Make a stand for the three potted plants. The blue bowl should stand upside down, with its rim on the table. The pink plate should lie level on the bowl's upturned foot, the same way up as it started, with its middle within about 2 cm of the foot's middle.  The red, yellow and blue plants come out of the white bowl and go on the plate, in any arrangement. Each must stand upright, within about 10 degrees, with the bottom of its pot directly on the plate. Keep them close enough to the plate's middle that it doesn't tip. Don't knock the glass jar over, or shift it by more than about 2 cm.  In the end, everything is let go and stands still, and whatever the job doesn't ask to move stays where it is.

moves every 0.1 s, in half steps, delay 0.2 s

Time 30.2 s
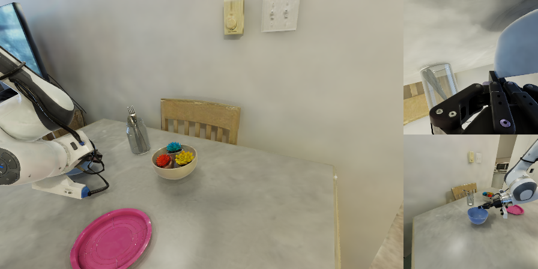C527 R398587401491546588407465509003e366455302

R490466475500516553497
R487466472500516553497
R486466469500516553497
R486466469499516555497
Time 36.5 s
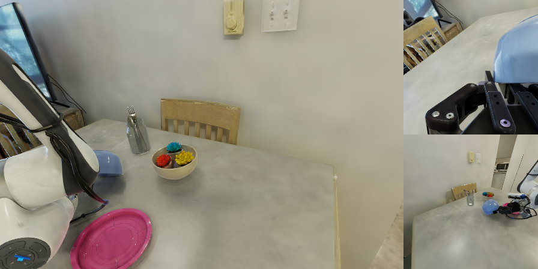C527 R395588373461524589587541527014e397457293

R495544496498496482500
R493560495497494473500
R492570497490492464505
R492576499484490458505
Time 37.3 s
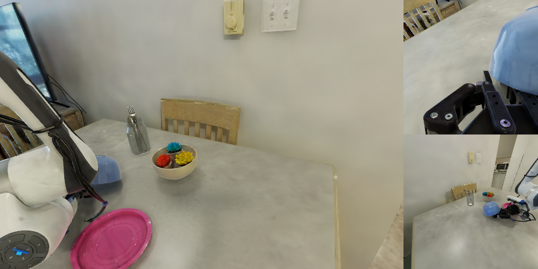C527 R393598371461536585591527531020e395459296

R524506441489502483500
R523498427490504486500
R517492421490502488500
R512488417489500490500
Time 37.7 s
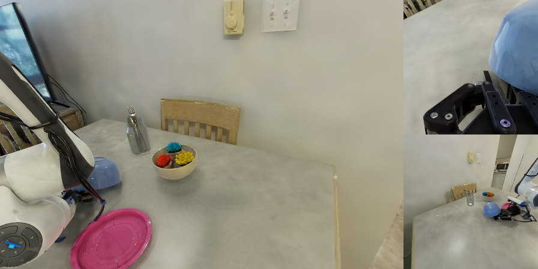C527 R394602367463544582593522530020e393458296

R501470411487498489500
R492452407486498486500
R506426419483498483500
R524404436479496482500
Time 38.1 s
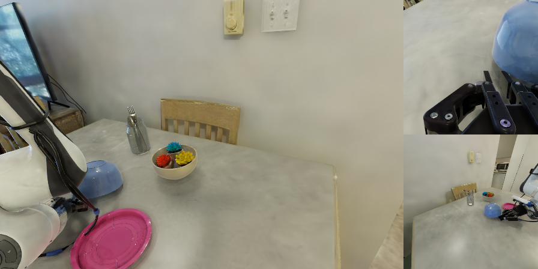C527 R395601357464549579593521529020e392453292

R554418452472494479500
R575440464467492475500
R565466473472494479500
R570488477470492478505
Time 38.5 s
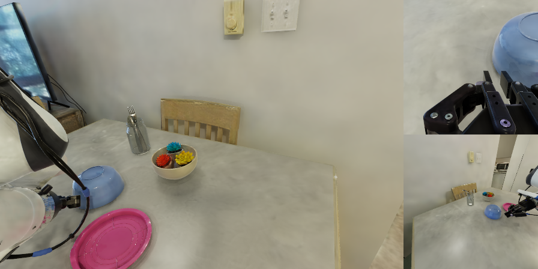C527 R400592349466561572594516531020e387443281

R576504479465490479505
R570510483469492480500
R579510489469492480500
R583510488466490477500
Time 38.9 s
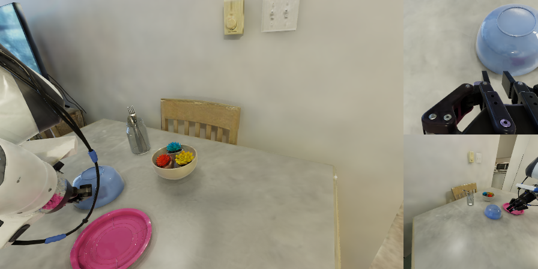C527 R411589345469574560593511534025e383439274

R574512489471492481500
R580514491470492478505
R587518490468492477505
R576520490469492480500
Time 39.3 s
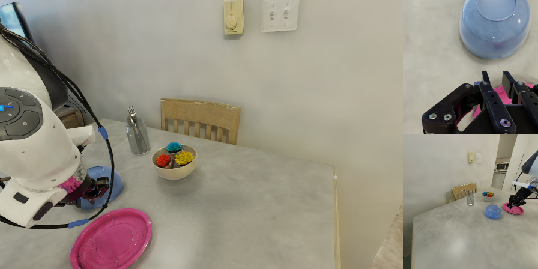C527 R422588342474585547592507538025e383439275

R582520492469492480500
R589520490466490477500
R579520493472492479500
R581520494472492479500
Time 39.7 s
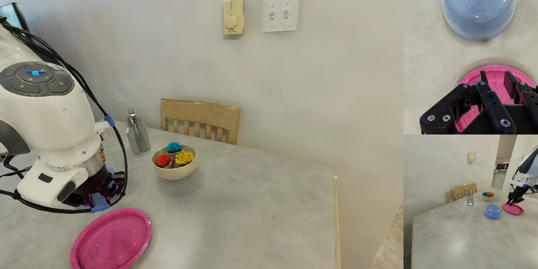C527 R434589340481593532591505542030e384441277

R577518494473492481500
R574518495473492481500
R556516499480494486500
R546514502483494487505
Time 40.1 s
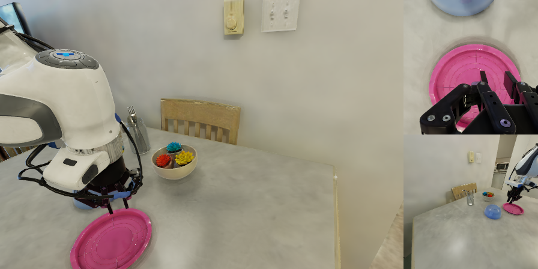C527 R445590338489598518589502545030e385443281

R540512502485494490505
R538510501485494490500
R535508502486496493500
R529508502488496493500
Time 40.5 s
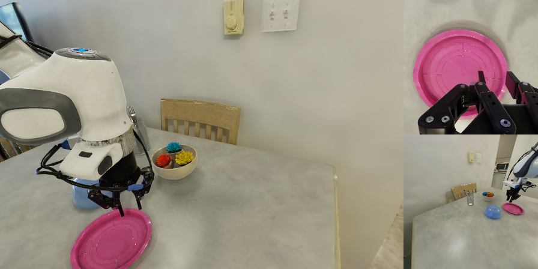C527 R452591337495599509588500548035e385445285

R525508503489496496500
R523508502489496496500
R523506502489496496500
R520506503491496497500
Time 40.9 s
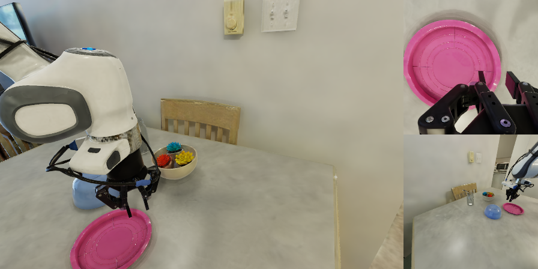C527 R456591336498600504587499549035e385447288

R513504505492498497500
R507504505
R502504505
R500504504
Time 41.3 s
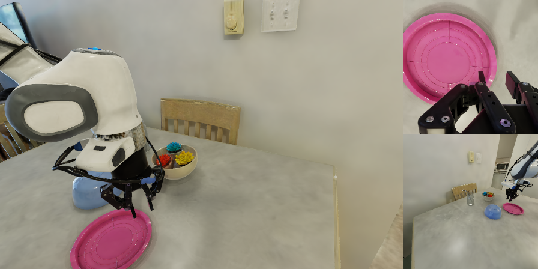C527 R458592336500600501587499550035e384448289

R502502505e502504505
R502502505e503504503
R501502503
hold
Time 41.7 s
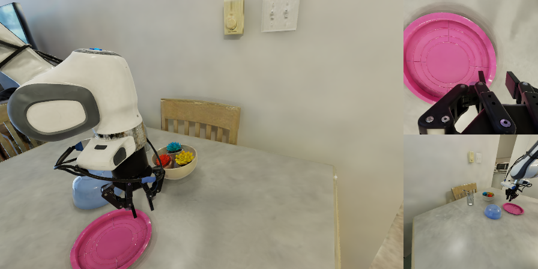C527 R458592336501600500587499550035e384449290

hold
hold
hold
hold
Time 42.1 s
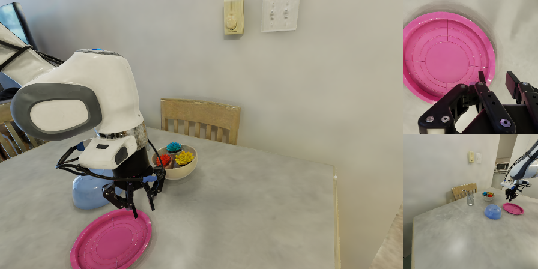C527 R459592336501600499586500550035e384449291

hold
hold
hold
hold
hold
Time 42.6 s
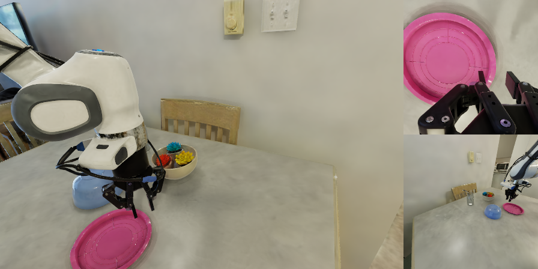C527 R458593336500600499586500550035e385449291

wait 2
R499508502
R502520501
R502528501
R504536500
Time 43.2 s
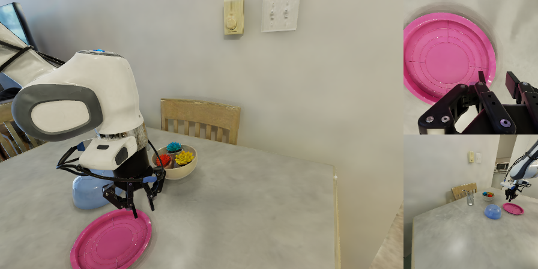C527 R458593336500600499587500550035e385449291

R508532501
R509524503
R509516505
R508512507
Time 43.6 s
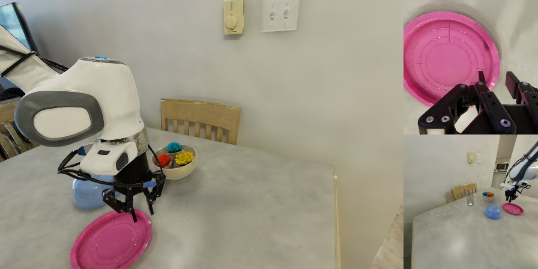C527 R458596336499600498586501550035e386450291

R508510507
R506510507
R507522505
R504534501
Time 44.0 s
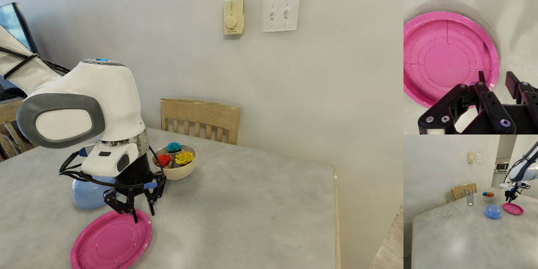C527 R458596336500600499587501550035e386451292

R504538501
R503538499
R504528501
R504520501
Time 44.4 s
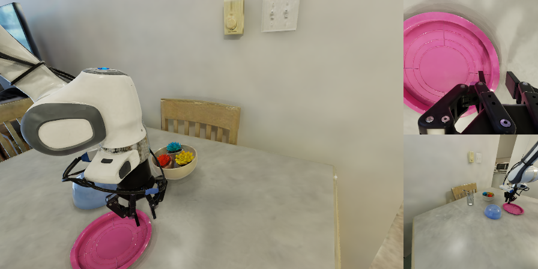C527 R458600336500600499587500549035e387453294

R504508501502498501466
R504502501502498501466
R504498501502498501469
R502498501502498501479
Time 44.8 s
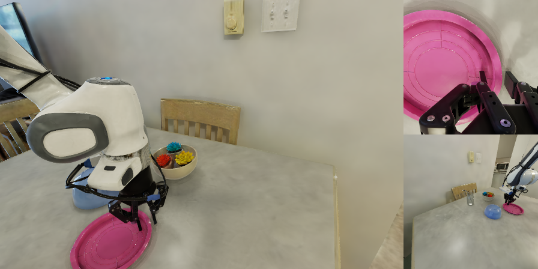C527 R458604336500600499587500550027e388455296

R499498502502498501488
R499498502502498501490
R488474491502498501490
R478448479502498501490
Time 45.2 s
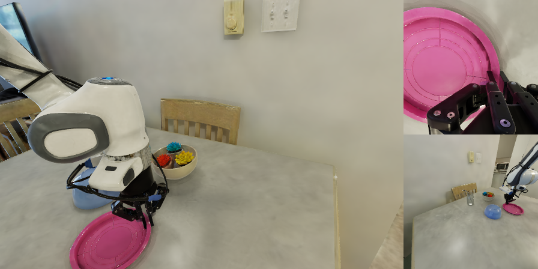C527 R459604336500600500587500550011e389455296

R474406478
R469368474
R451354501
R430356527
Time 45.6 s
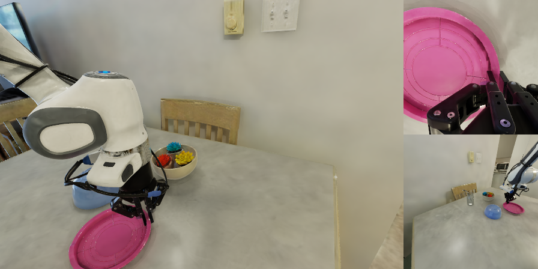C527 R460599336501600501586499551010e387452293

R419398551498504506490
R420442562497504503490
R430476562493504502490
R452494544491504501490
